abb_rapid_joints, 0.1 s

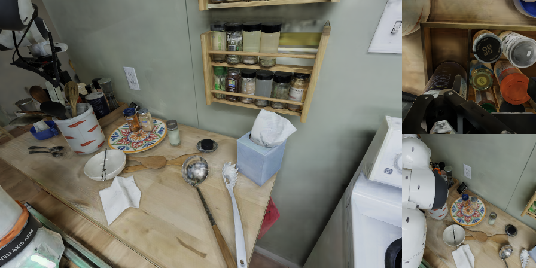R joints 3 31 50 -98 -28 116 59, 468 461 190, 2 -1 -100, -3 100 -1, 81. Camera 32 -528 525, 68 43 -59, 48 -87 -8
MoveAbsJ [3.1,30.6,50.1,-97.5,-28.1,116.5,59.0], vmax, fine, tool0;
g_MoveTo 80.6;

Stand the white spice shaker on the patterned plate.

MoveAbsJ [7.8,35.5,48.5,-92.9,-29.8,115.9,61.6], vmax, fine, tool0;
g_MoveTo 80.3;
